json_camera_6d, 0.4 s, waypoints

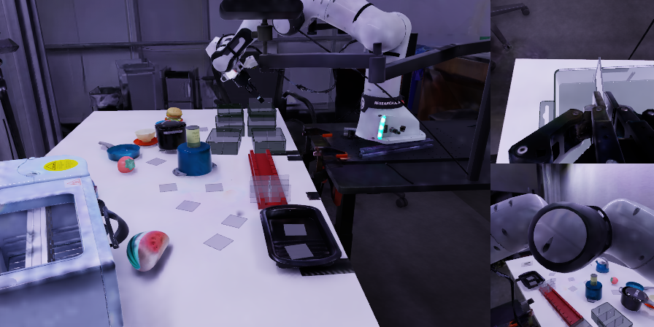R 74 -295 1920, 66 66 35, 8 40 -91, 7. Camera 534, 0 -92 -38
{"arm": {"position": [0.074, -0.295, 1.920], "rotation": [0.747, -0.631, -0.207, 0.085, 0.400, -0.912], "gripper": 0.007}}

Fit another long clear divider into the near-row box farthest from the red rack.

{"arm": {"position": [0.076, -0.289, 1.921], "rotation": [0.742, -0.637, -0.208, 0.088, 0.401, -0.912], "gripper": 0.000}}
